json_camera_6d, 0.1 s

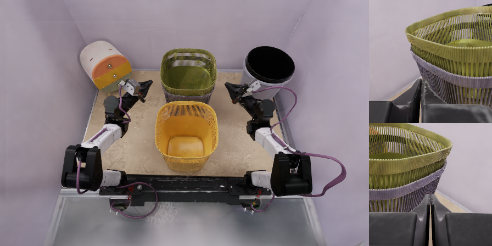R 190 -170 828, -62 -77 14, 78 -61 13, 0. L -153 -181 829, 64 -76 13, 77 63 -11, 0. Camera 952, 1 -48 -88
{"right": {"position": [0.190, -0.170, 0.828], "rotation": [0.015, -0.184, -0.983, 0.785, -0.607, 0.125], "gripper": 0.000}, "left": {"position": [-0.153, -0.181, 0.829], "rotation": [-0.003, -0.166, -0.986, 0.770, 0.628, -0.109], "gripper": 0.000}}

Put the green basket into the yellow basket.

{"right": {"position": [0.201, -0.181, 0.837], "rotation": [0.010, -0.203, -0.979, 0.811, -0.571, 0.127], "gripper": 0.000}, "left": {"position": [-0.164, -0.194, 0.838], "rotation": [0.006, -0.189, -0.982, 0.802, 0.587, -0.108], "gripper": 0.000}}
